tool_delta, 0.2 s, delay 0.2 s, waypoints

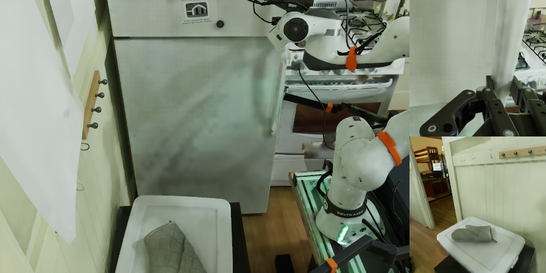R 314 654 1415, 14 35 93, 99 0 -15, 28. Camera 1460, 0 65 76, 100 0 0

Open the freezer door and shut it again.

R474498428497501501472
